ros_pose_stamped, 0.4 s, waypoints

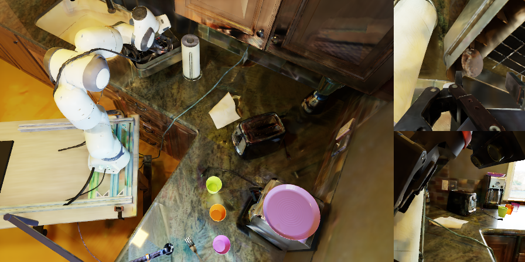R 289 563 246, 22 42 -88, -88 48 0, 58. Camera 375 -519 1281, 5 45 -89, 100 -7 2
pose: {position: {x: 0.2895, y: 0.5634, z: 0.2458}, orientation: {x: -0.496, y: 0.833, z: 0.127, w: 0.210}}
gripper: {position: 0.0584}

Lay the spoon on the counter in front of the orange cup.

pose: {position: {x: 0.3156, y: 0.6028, z: 0.1872}, orientation: {x: -0.450, y: 0.868, z: 0.098, w: 0.185}}
